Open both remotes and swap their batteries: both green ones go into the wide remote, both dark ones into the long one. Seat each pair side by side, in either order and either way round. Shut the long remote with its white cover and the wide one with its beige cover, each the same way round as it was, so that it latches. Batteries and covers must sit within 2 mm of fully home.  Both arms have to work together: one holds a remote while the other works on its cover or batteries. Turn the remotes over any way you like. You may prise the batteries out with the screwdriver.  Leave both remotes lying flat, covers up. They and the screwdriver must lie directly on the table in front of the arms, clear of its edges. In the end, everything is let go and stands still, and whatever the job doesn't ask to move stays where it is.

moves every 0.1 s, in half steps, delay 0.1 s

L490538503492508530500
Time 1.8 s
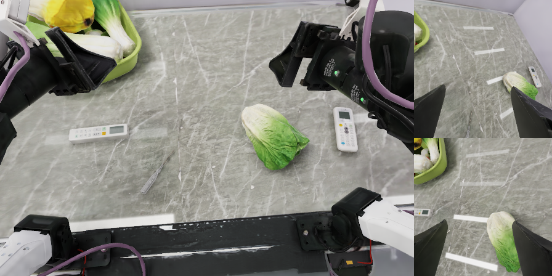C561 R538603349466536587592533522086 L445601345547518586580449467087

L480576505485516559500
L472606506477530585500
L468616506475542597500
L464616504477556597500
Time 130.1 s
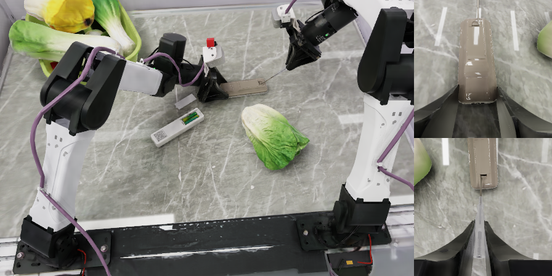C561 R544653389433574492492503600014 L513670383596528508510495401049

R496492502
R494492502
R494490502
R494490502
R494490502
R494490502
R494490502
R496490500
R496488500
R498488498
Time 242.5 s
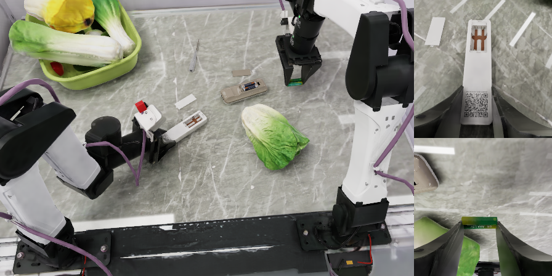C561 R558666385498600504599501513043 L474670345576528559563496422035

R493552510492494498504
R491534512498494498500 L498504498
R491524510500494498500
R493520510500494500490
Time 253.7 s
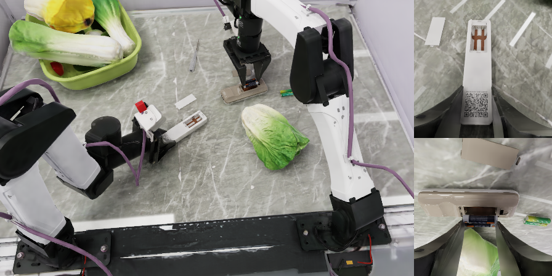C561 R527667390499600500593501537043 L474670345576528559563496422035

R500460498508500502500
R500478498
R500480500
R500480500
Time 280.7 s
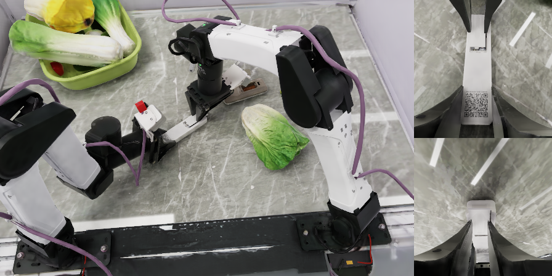C561 R496673358501600498560498420022 L474670345576528559563496422035

R498488498
R498488498
R498488498
R498488498
R498490500
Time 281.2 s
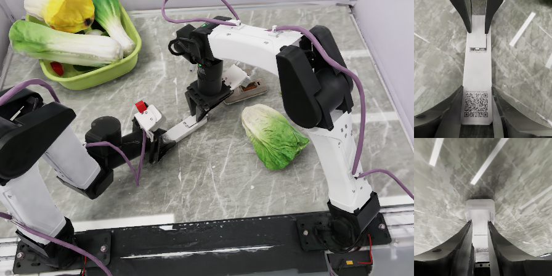C561 R496673358500600498560498420022 L474670345576528559563496422035

R500492500
hold
R504502502
R504504502
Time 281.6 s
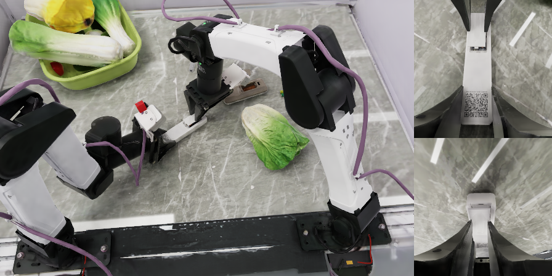C561 R495671357499600499560500420022 L474670345576528559563496422035

R504504502
R504502502
R504504502
R504502502
R504502502
R504506500498500496500
R506510500
R506514500
R506516502498500496500
R506516502
R506516502
R506516502
R506516502
R506516502
R506516502
R506516502
R504516502
R504514500
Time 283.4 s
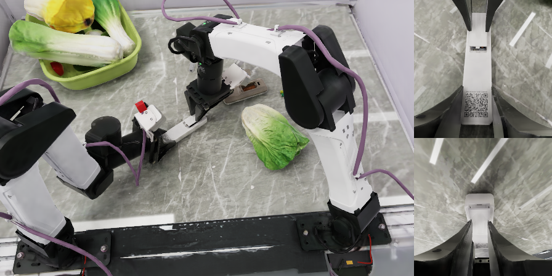C561 R495671357500600498561499420022 L474670345576528559563496422035

R502512500
R500506500
hold
hold
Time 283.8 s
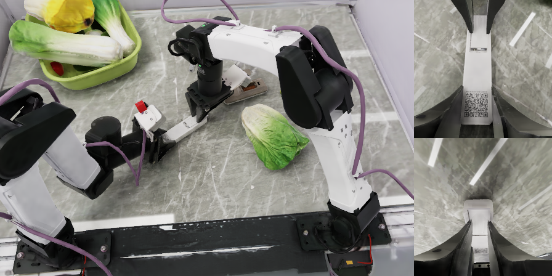C561 R496673357502600498561497421022 L474670345576528559563496422035

hold
R496500500
R496500502
R496500502
R496500502
R496500502
R496500502
R496500502
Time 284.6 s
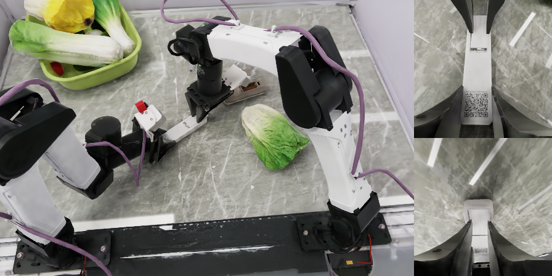C561 R496673357502600498561497421022 L474670345576528559563496422035

R496500502
hold
hold
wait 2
R498500502502500500514
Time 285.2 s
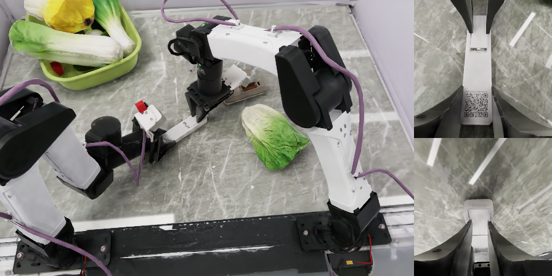C561 R496673357501600497561497421022 L474670345576528559563496422035

R498500502502500500512
R498500502502500500509
hold
hold
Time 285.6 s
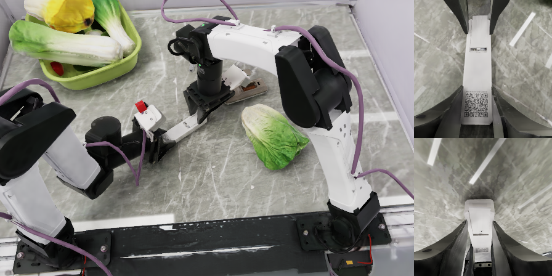C561 R496673357501600497561497421033 L474670345576528559563496422035

hold
R502486500502500502500
R502476500504500502500
R504468502506500504500
R504460502508500506500
R525460517506500504500
R540460528504500502500
R550462533
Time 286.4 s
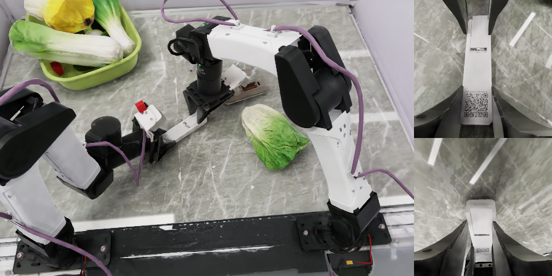C561 R496673358501600497561498421033 L474670345576528559563496422035

R552468533
R541474524502496500500
R531478514
R522480505
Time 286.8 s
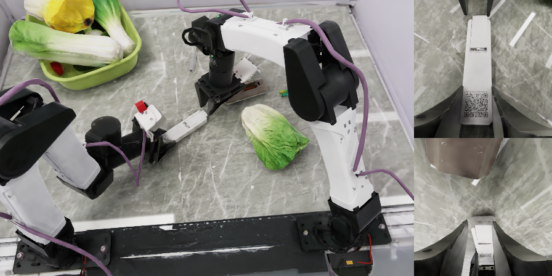C561 R503673364500600497559498419033 L474670345576528559563496422035

R514486501
R508492496
R508498496
R508502496
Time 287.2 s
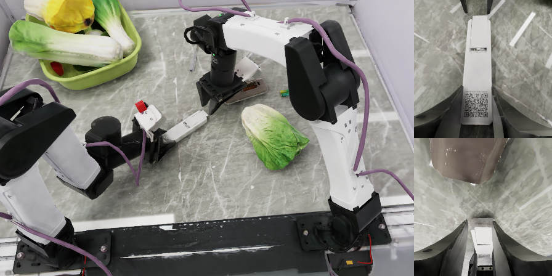C561 R503673365500600498560498420033 L474670345576528559563496422035

R510508495
R510504495
R510502495500498498477
R510498495498498498477
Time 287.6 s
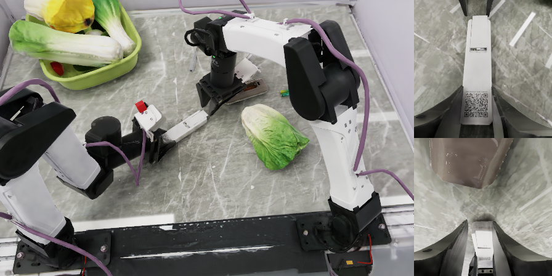C561 R503675365500600498560499420031 L474670345576528559563496422035

R510496493498498498483
R510496493
R510496493
R510496493
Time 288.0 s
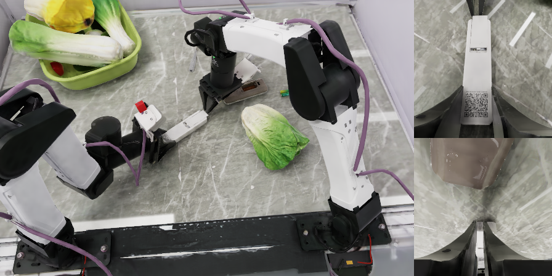C561 R503675365500600499561499421011 L474670345576528559563496422035

R510496493
R508496494
R506494496
R504492498
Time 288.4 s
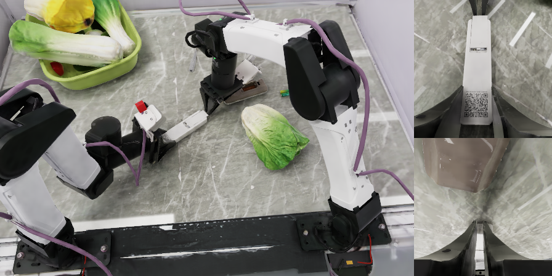C561 R504675364500600497561498421011 L474670345576528559563496422035

R502492500
R500490502
R500490502
R498490504
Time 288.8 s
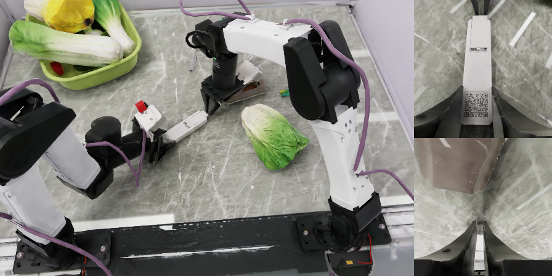C561 R505676363501600496561496421011 L474670345576528559563496422035

R498490504
R498490504
R498492504
R498494504
hold
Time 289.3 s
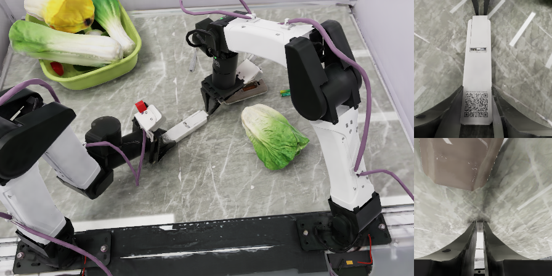C561 R505675364501600497561497421011 L474670345576528559563496422035

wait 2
R494500502
R490500501502498500500
R484500501
R480500501502496502500
R478498503
R476502501502496502500
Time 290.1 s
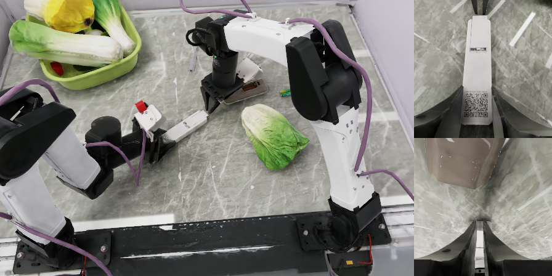C561 R505674364501600498561498421011 L474670345576528559563496422035

R478504497
R480508495
R484510495
R486508497
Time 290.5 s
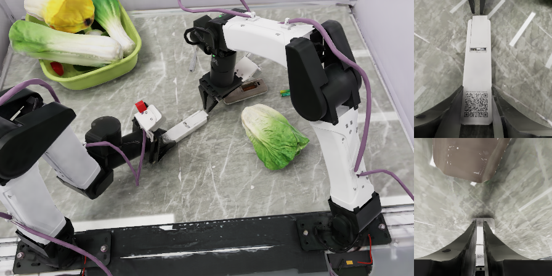C561 R503673364500600499562499422011 L474670345576528559563496422035

R486510497
R486508497
R488510497
R492512498
R498514498
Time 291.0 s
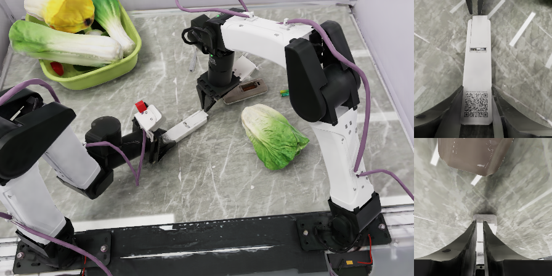C561 R502672364499600500563501422011 L474670345576528559563496422035

R500514500
R502512500
R500506500
hold
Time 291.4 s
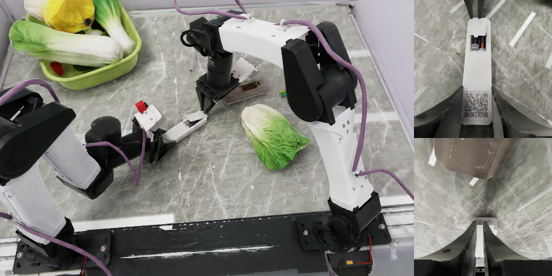C561 R501674364500600499563499422011 L474670345576528559563496422035

hold
hold
hold
hold
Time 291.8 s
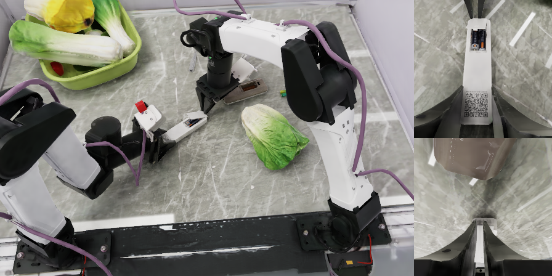C561 R502674364500600499563499422011 L474670345576528559563496422035

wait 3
R500498500
R500496502
R500496502
R500494502502500502500
R500492502
R500492502
R500492502
R500492502
R500492502
R500492502
R500492502
R500492502
R500492502
R498492500
R498492500
R498492500
R500492500
R500494500
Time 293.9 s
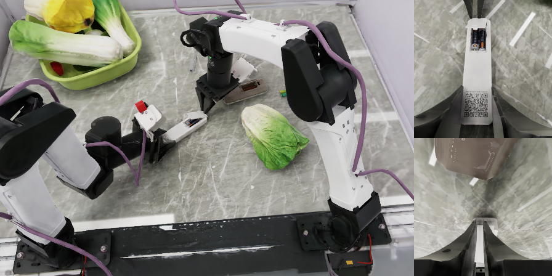C561 R501674364500600499563500422011 L474670345576528559563496422035

hold
hold
R500504498
R500504498
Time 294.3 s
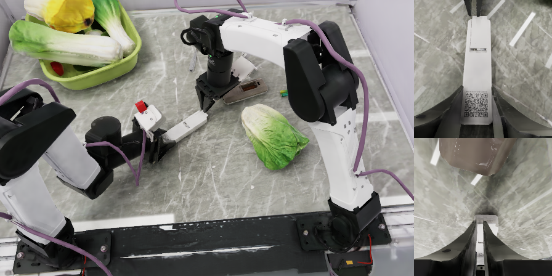C561 R501673364499600500563501422011 L474670345576528559563496422035

R500504498
R502504498
R502504498
R502504498
R500504498
R500504498
R502504498
R502504500
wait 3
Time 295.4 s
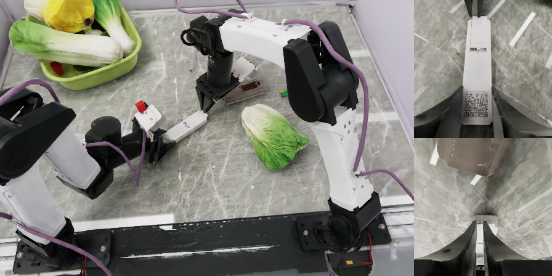C561 R501673364499600500563500422011 L474670345576528559563496422035

R506500504
R512500509500504500500
R517498513
R521498515500506500500
R519498513
R512498507
R506498502
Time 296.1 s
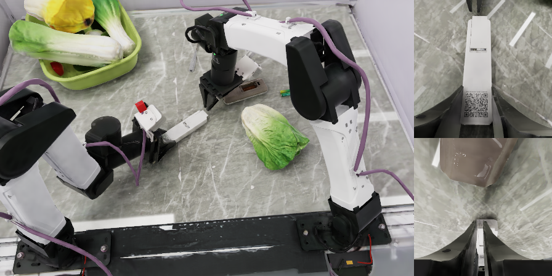C561 R504673366499600500561500421011 L474670345576528559563496422035

R502500496
R502504494498500498500
R502506494
R502506494
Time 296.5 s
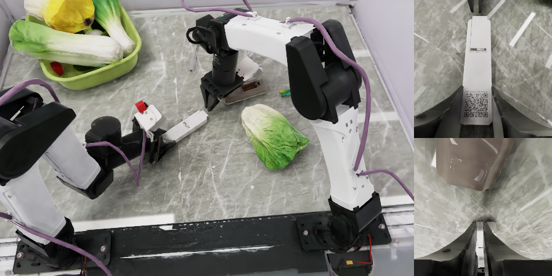C561 R504674366500600499561500421011 L474670345576528559563496422035

R504510494498500498500
R504512492496500496500
R502506496
R502506498
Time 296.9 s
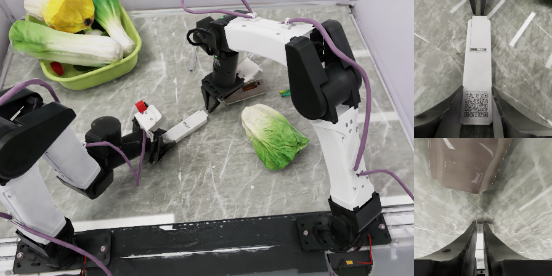C561 R505675365500600498561498421011 L474670345576528559563496422035

R502506498
R502506498
R502506498
R502506498
R502504498
R502504498
R502506498
R502504500
R500504502
R500504502
R500504504
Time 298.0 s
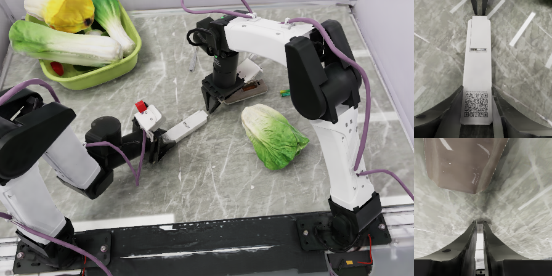C561 R505675364501600497561497420011 L474670345576528559563496422035

hold
hold
hold
hold
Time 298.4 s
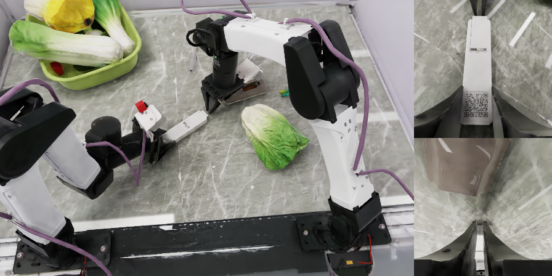C561 R505675365501600497561497420011 L474670345576528559563496422035

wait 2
R496500496500498500500
R490500493500496502500
R487500489
R481500487500494502500
R477498485500492502500
R477498485502492502500
R477498483500494504500
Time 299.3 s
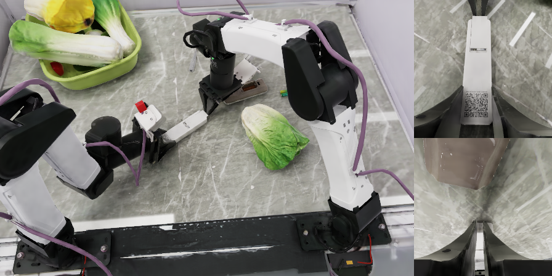C561 R503675364501600498562497422011 L474670345576528559563496422035

R477498481496494506500
R475496481493496510500
R471496476493496512500
R469494476491496512500
R468494472491494514500
R464494470489494515500
R460494466489494517500
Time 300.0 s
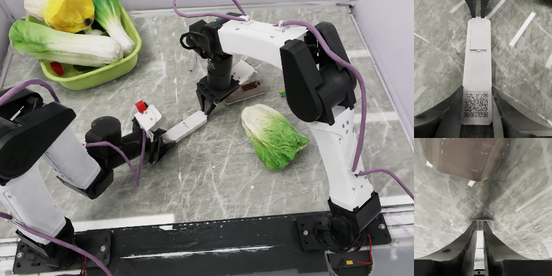C561 R502675363501600498563498423011 L474670345576528559563496422035

R462494468489494515500
R468494472489494513500
R468494472489494513500
R468494472491494514500
R468494472491494514500
R468494472491494514500
R468494472491494514500
R467494474491496514500
R469494474493496510500
R469494474496496506500
R469494474500494502500
R469494474502494498500
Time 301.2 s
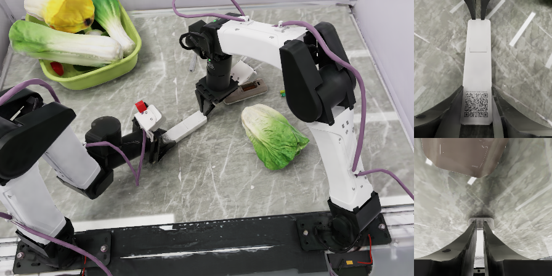C561 R501675362501600498563498423011 L474670345576528559563496422035

R469494474502496496500
R469492474502496496500
R470494472
R470494472496496506500
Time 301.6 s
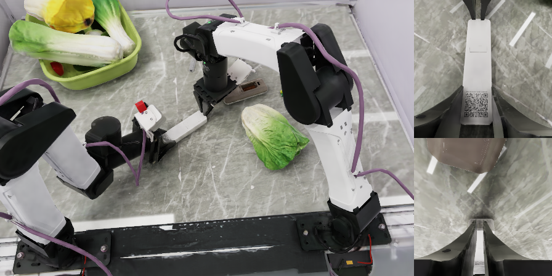C561 R501674363508600503564497423011 L474670345576528559563496422035

R470494472494496508500
R470496472493496510500
R470496472493496510500
R468494472493494510500
R470494472493494510500
R470496472493494510500
R479496481491498512500
R488498491491500512500
R500498498491502514500
R510500507491504514500
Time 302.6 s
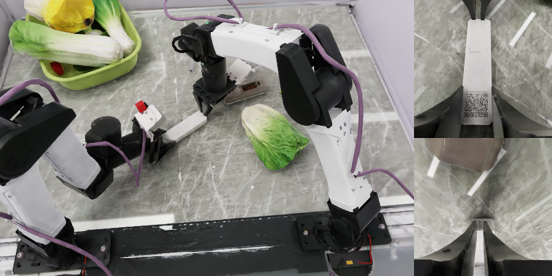C561 R501674363508600503563497423011 L474670345576528559563496422035

R517500515491506516500
R529502524493506512500
R529480522501504512500 L500496500500500500490
R527456520508502508500 L500490502502500500490
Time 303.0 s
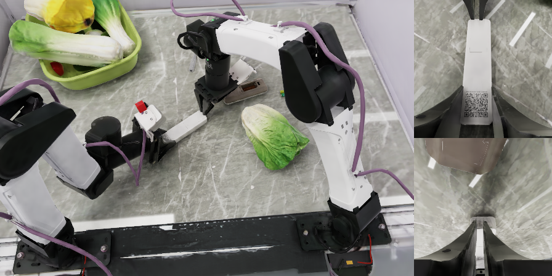C561 R501674363501600498562498421011 L474670345576528559563496422035

R525434515514502509500 L502486502504500498490
R523408517521502511500 L504480504506500498490
R529394520523504511500 L519480491506506498490
R533396520524504509500 L533482480506514498490
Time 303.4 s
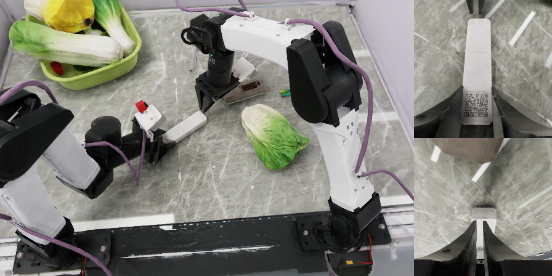C561 R500669363495600500562503422011 L474670344575529559563495422035

R580428535522476501500 L546482467506520496490
R628458545519450491500 L554482461508524494490
R671478558517428485500 L550484465506522494490
R691486563517414481500 L544486468506518494490
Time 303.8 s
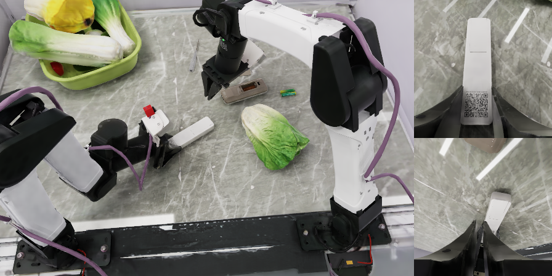C561 R510659368490599507572512432011 L480670339580530553556496417035

R691484557517404479500 L529490480504514496490
R686482548517398479500 L519494487502508496490
R684480546517394477540 L510498493500506498490
R684478548515394477540 L508502492
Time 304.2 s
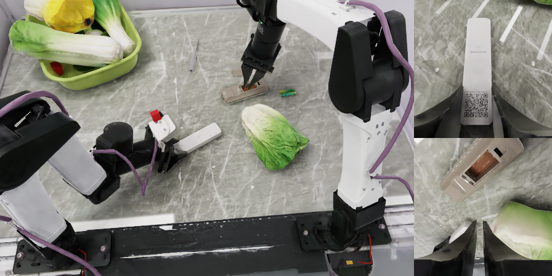C561 R531660377492599508592510462015 L482670337581530550553496415035

R664488547513406479540 L508502492
R642498544509418480518 L508502492
R598526532501444482513 L508502492
R565554520493464486505 L508502492
